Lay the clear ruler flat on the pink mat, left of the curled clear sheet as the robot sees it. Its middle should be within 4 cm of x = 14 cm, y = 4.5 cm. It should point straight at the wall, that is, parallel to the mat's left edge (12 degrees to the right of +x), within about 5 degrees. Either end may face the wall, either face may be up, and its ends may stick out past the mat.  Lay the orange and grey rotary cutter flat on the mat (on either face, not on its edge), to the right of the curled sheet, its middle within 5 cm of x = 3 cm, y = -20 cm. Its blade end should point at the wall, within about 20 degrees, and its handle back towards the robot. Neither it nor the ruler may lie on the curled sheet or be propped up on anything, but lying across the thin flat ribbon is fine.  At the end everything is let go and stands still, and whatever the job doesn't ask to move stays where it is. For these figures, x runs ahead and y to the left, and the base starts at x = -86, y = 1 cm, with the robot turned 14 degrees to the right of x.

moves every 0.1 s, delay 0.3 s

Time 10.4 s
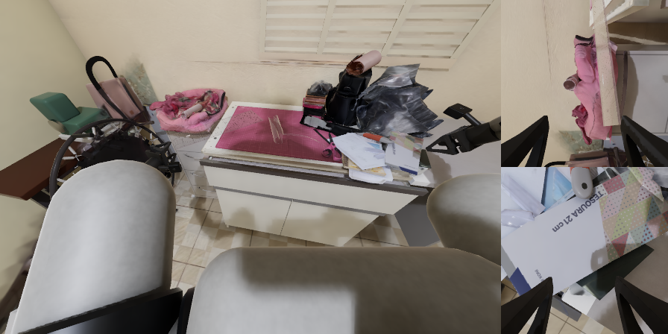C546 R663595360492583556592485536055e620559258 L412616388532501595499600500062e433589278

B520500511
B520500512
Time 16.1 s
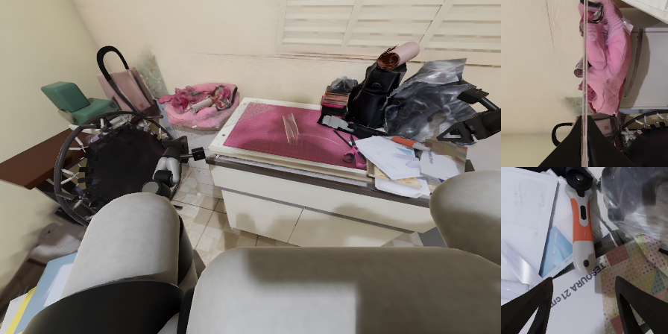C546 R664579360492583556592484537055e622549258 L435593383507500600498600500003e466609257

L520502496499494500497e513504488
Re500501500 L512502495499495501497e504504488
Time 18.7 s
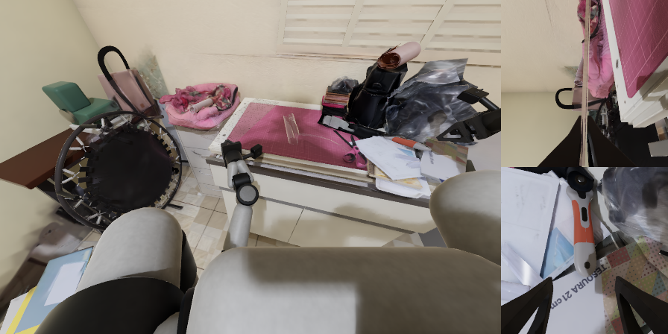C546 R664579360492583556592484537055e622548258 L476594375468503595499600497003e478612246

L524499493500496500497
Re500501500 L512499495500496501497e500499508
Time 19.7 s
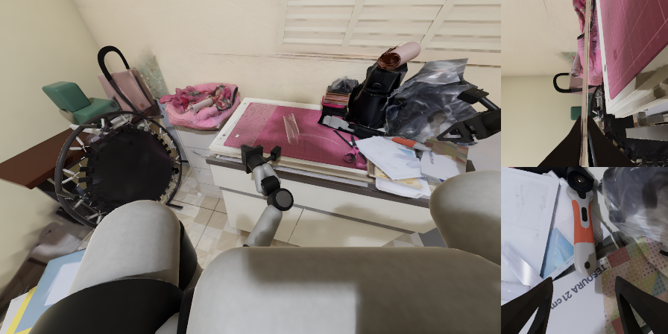C546 R664579360492583556592484537055e622548258 L491595369454504589500600496003e481609253

L510501496502496501497
L511502496501497501497e502495515
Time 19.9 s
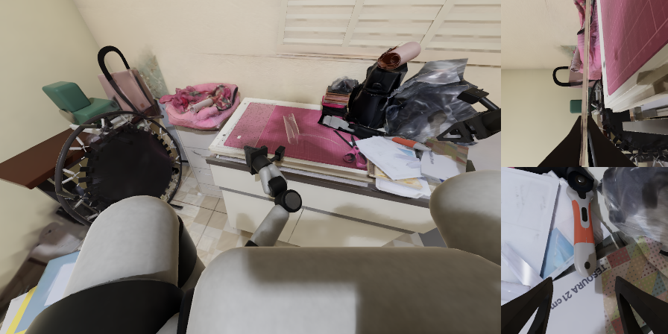C546 R664579360492583556592484537055e622548258 L494595367451504587501600496003e481609256

L511498498
L505499499
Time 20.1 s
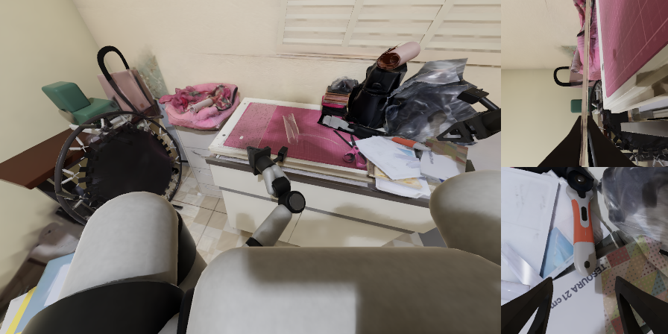C546 R664579360492583556592484537055e622548258 L497596367449504586501600496003e480607260

L504502499e511503494
L504504498501499501497e515504490
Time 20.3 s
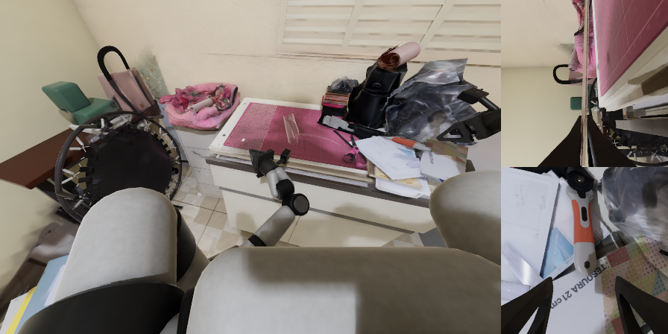C546 R664579360492583556592484537055e622548258 L499598366448504585500600495003e480606263

L506505498
L504505499
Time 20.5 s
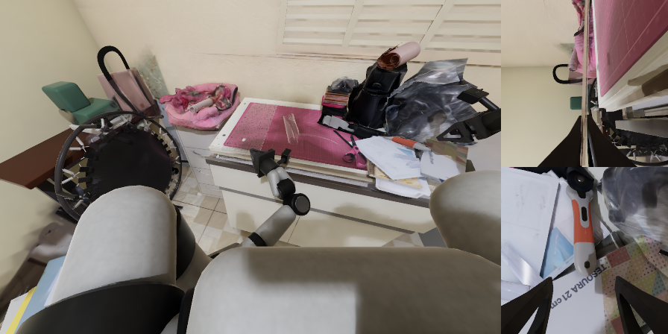C546 R664579360492583556592484537055e622548258 L500598366448503585500600496003e480606264

L503506499
L502504499
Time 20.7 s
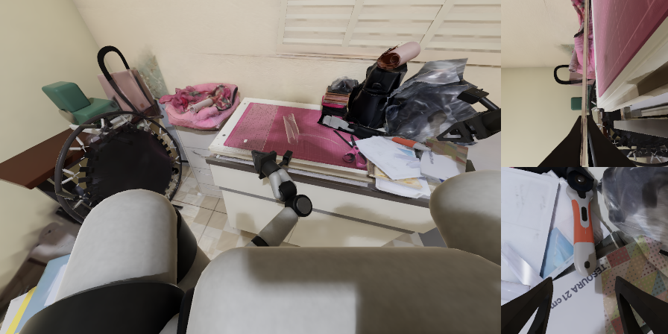C546 R664579360492583556592484537055e622548258 L501599365448503585500600496003e482606262

L501501499e508502496
Le508502496
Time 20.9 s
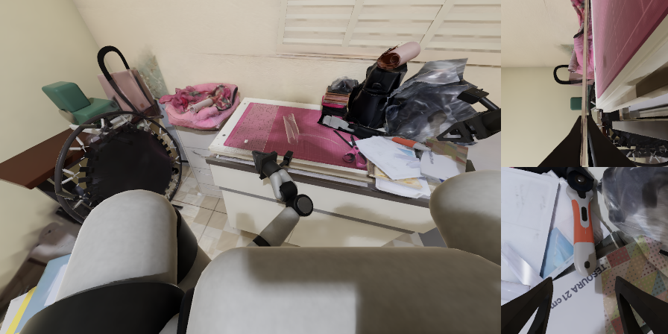C546 R664579360492583556592484537055e622548258 L502600365448503585500600497003e483606262

hold
hold
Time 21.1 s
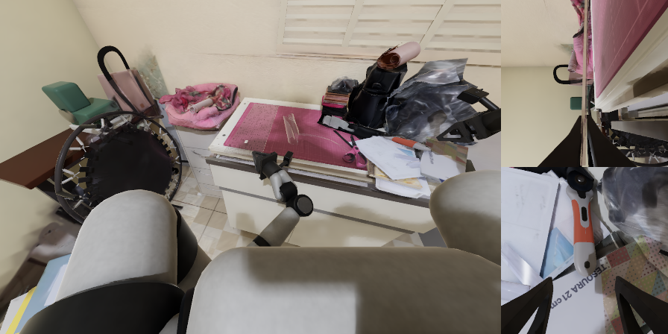C546 R664579360492583556592484537055e622548258 L502601365448503585500600497003e484606262

L501498500
L501498500
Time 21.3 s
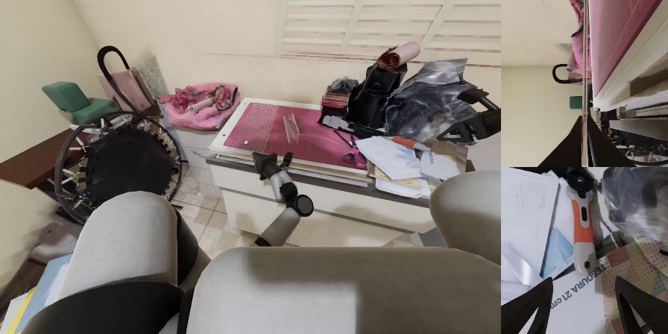C546 R664579360492583556592484537055e622548258 L502602365447503585500600496003e484606261

hold
hold
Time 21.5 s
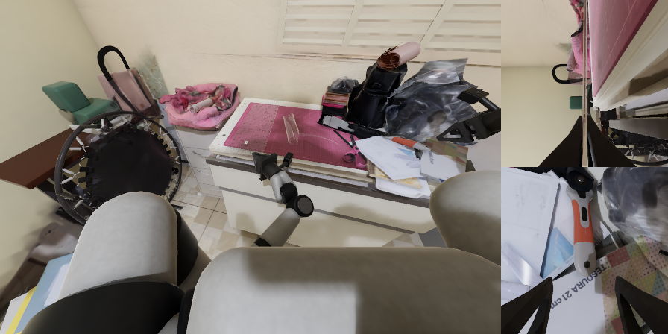C546 R664579360492583556592484537055e622548258 L502602365447503585500600496003e485607261

L500500500501499500540
L500500500500499500540
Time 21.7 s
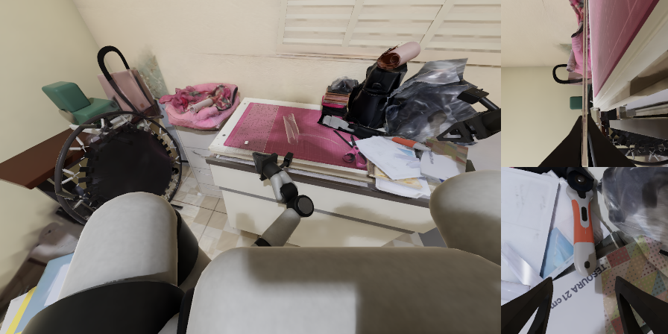C546 R664579360492583556592484537055e622548258 L502601365448503585500600496003e485607261

L500503500499500500540
L500507500498500500540
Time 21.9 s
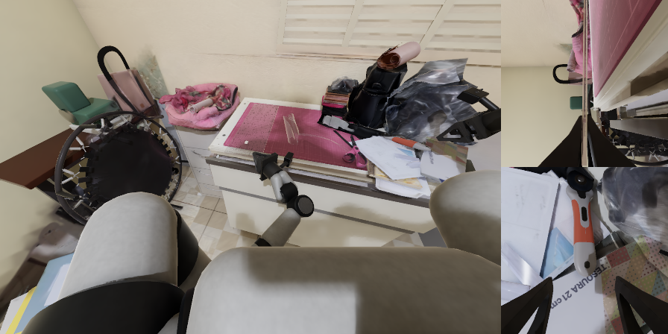C546 R664579360492583556592484537055e622548258 L502601365447503585500600497007e485607261

L500506500499500500532
L500505500499500500517
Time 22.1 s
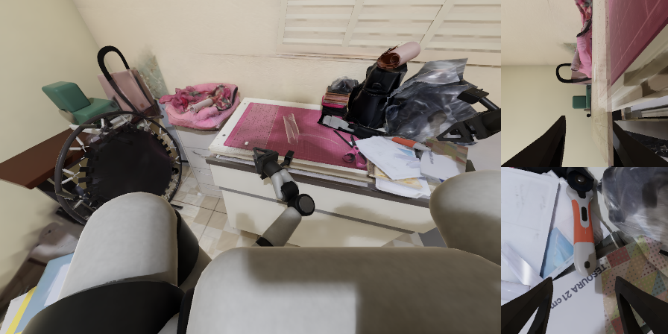C546 R664579360492583556592484537055e622548258 L502599365447501585499600498039e486606261

L499504500
L500503500
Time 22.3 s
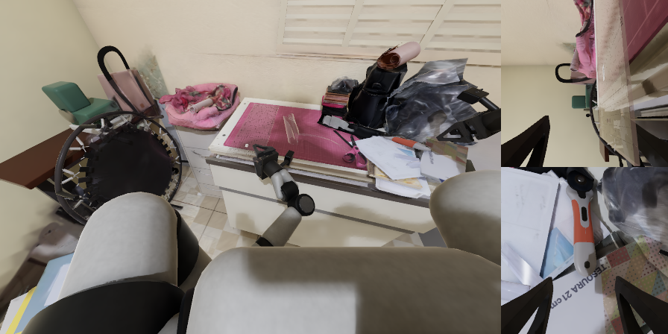C546 R664579360492583556592484537055e622548258 L502599365447502585499600498067e486606261

L500503500
L500502500
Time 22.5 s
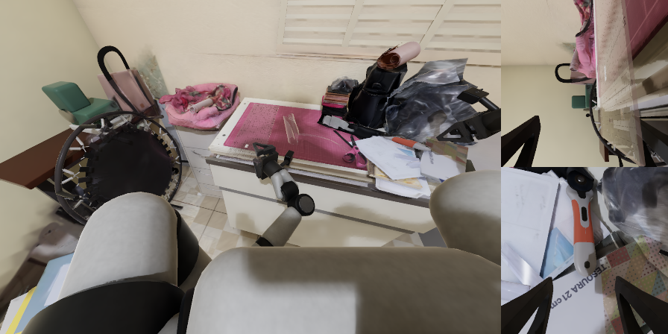C546 R664579360492583556592484537055e622548258 L502599365447502585499600498077e486606261

L494504495500502500500
L489506491500504500500
L481506483500507501500
L477506478500510501500
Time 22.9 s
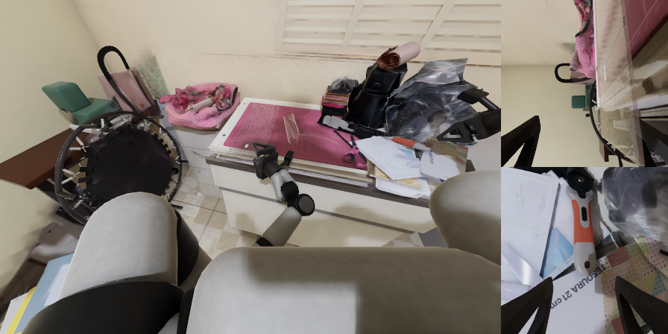C546 R664579360492583556592484537055e622548258 L502600365447502585500600498077e486606261

L481507479500509501500
L482504482499509502500
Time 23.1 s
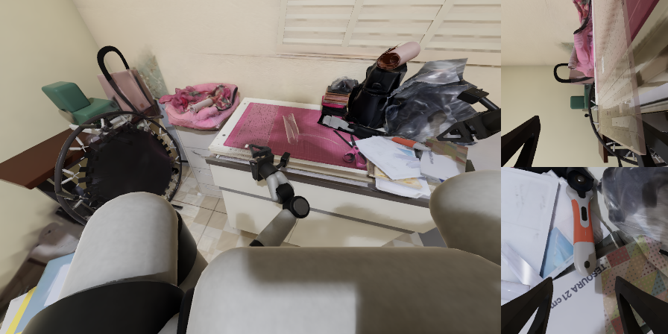C546 R664579360492583556592484537055e622548258 L499601364448502585500600498077e482607259

L483499484499510501500
L482497484500509501500
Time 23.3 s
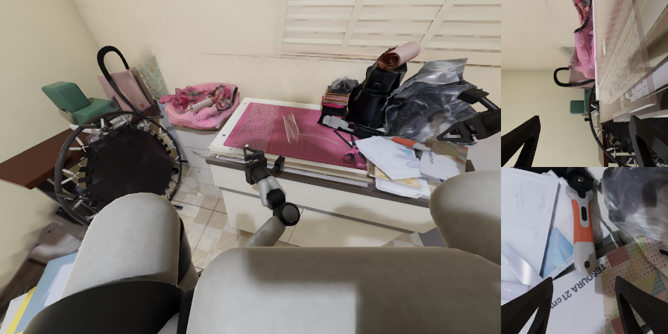C546 R664579360492583556592484537055e622548258 L492601359454502589500600498077e470608254

L490502490499505501500
L494488492499503501500
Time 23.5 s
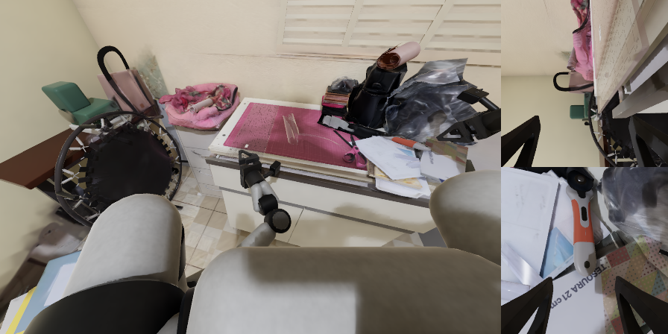C546 R664579360492583556592484537055e622548258 L490602357458502591500600497077e465608251

L494472492500503500500
L496476495
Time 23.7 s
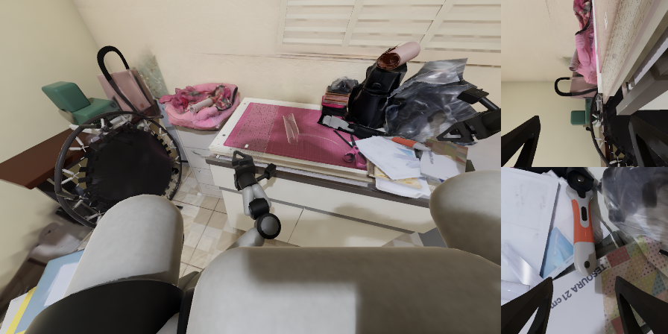C546 R664579360492583556592484537055e622548258 L485600354464502593499600498077e455607248

L502494498
L504505499
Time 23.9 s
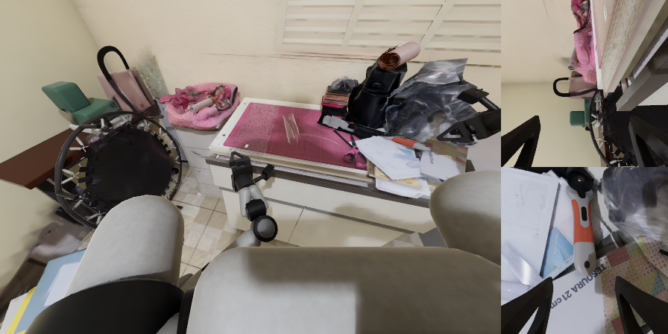C546 R664579360492583556592484537055e622548258 L483597352465503593500600497077e452606247

L504505499
L503504499
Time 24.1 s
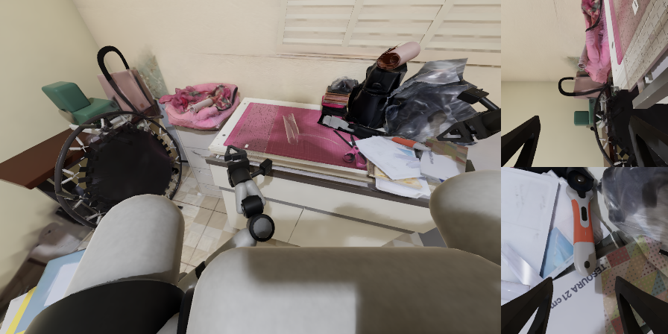C546 R664579360492583556592484537055e622548258 L482591352465501594500600499077e450605247

L503503499
L503503499
L502502500
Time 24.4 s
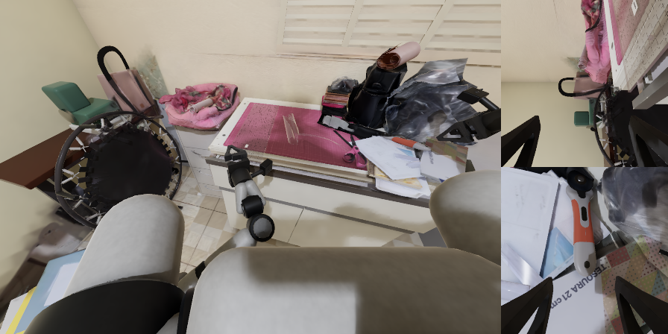C546 R664579360492583556592484537055e622548258 L482592352466501594500600499077e449605247

hold
hold
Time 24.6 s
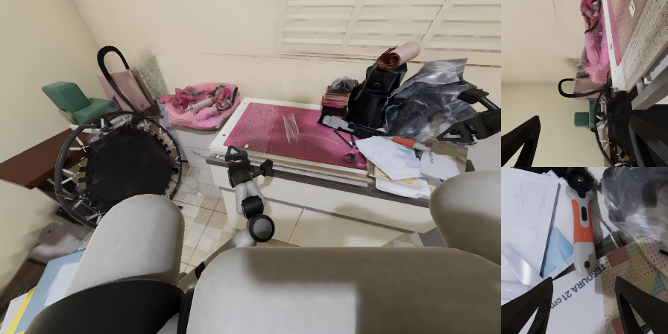C546 R664579360492583556592484537055e622548258 L482592352466501594500600499077e449604247

hold
R498511509
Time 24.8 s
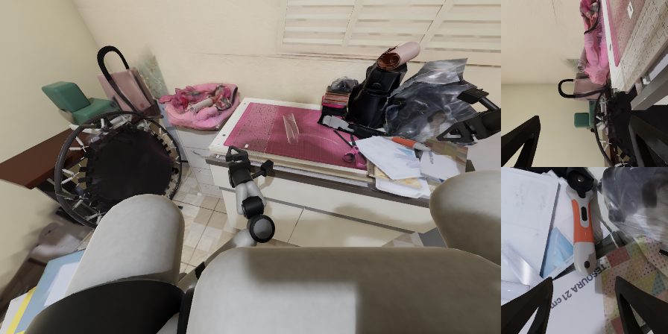C546 R664579360492583556592484537055e622548258 L483592352466501594499600498077e449604247

R497522517500498501500
R495529523501497501500
R496524525503497500500
R495514520503498500500
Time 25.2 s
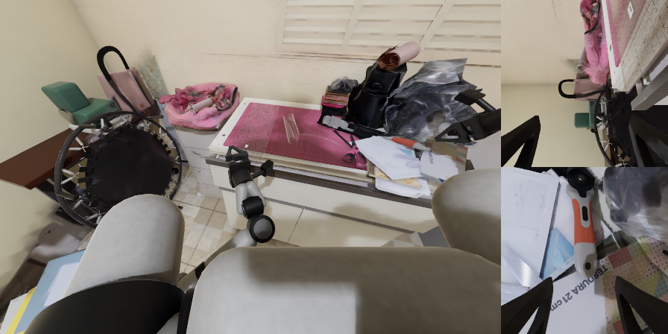C546 R664581361491583555592485537055e622548259 L483592352466501594499600498077e449604247

R496512517
R498516516
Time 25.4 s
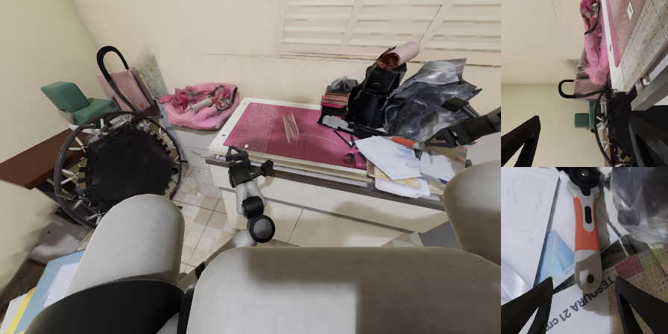C546 R663589365489583554591486539055e620550264 L483592352466501594499600498077e449604247

R496521518
R493522519
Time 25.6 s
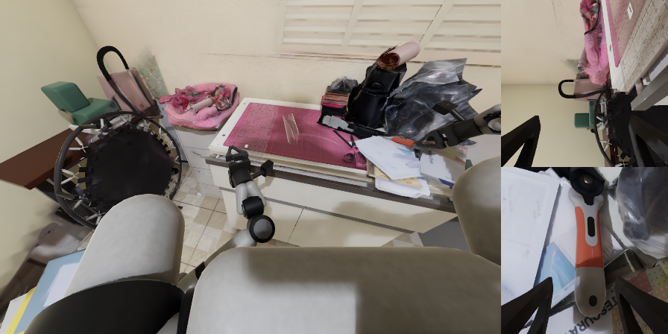C546 R661592369488582555590486540055e618551267 L483592352466501594499600498077e449604247

R495515514
R496506511
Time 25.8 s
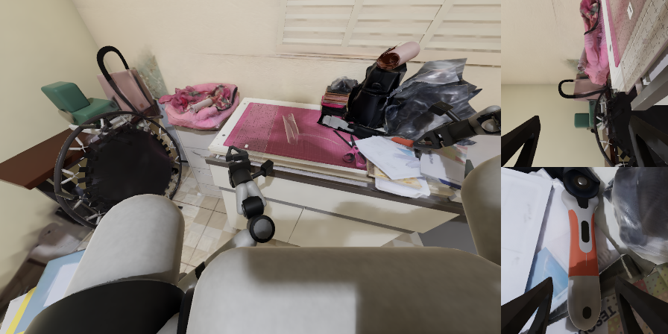C546 R662595372489582556591486540055e616552271 L483592352466501594499600498077e449604247

R499502505500499499460
R501501502500499499460
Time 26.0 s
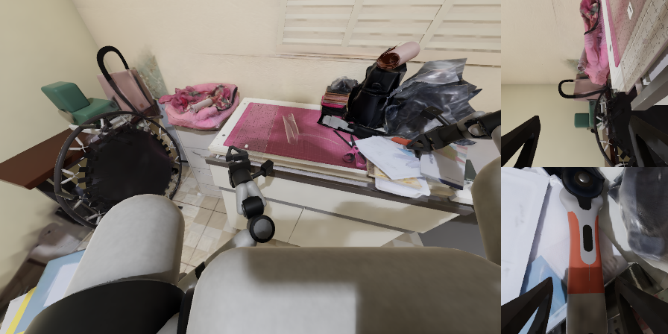C546 R661600375488582555591486540055e614553275 L483592352466501594499600498077e449604247

R500502501500499500460
R500503500500500500471
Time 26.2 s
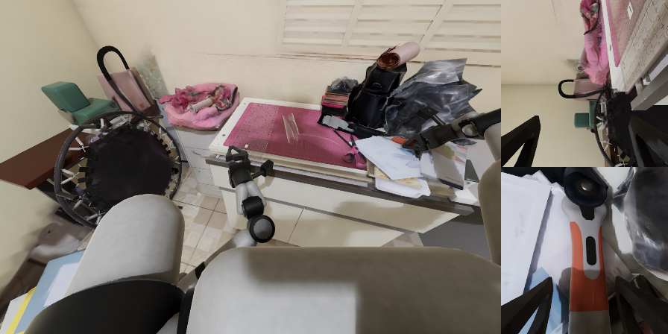C546 R660601376488582556591486540048e613553276 L483592352466501594499600498077e449604247

R500502500500500499471
R499501500500500500471
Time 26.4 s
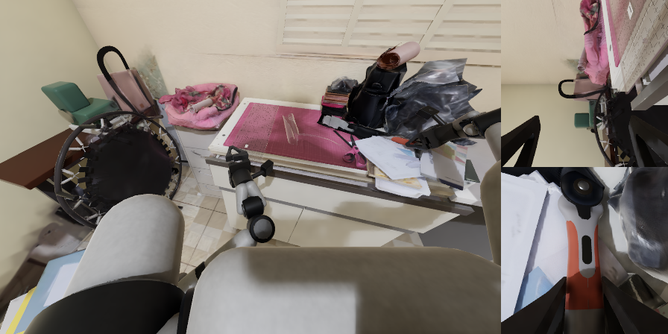C546 R661600377488582556590485540030e613552277 L483592352466501594499600498077e449604247

R500488494
R503476487
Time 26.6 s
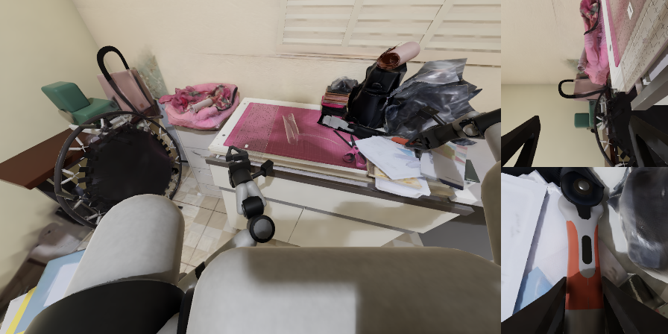C546 R660600377488582556590485541030e612552277 L483592352466501594499600498077e449604247

R498462482
R491454479
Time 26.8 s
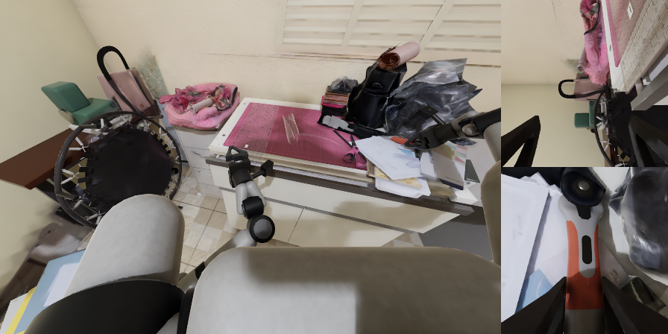C546 R660600377488582556590485541030e613552276 L483592352466501594499600498077e449604247

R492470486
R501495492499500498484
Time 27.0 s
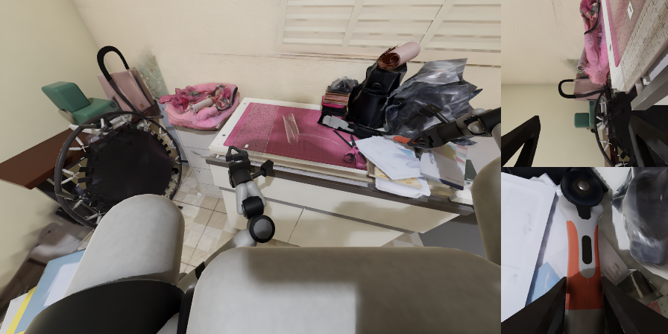C546 R660598375488582555590486541030e615552274 L483592352466501594499600498077e449604247

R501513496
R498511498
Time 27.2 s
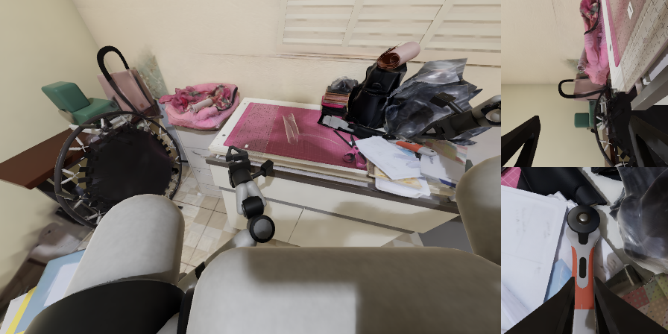C546 R657584371488581558590484541008e619549267 L483592352466501594499600498077e449604247

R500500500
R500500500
